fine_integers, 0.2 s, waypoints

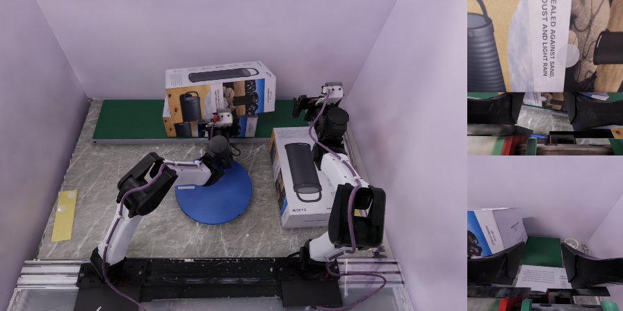R 482 -324 289, 99 10 8, 10 -100 0, 85. L 478 -11 195, 98 16 14, 16 -99 0, 85. Camera -184 -18 956, 55 -6 -83, -4 -100 5
48171,-32383,28855,-20833,-971,-22498,8540,47828,-1122,19490,-19720,-1547,-22764,8504

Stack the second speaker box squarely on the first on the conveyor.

48224,-32428,30114,-20146,-1011,-23114,8494,47197,-804,20246,-19320,-2444,-23657,8521
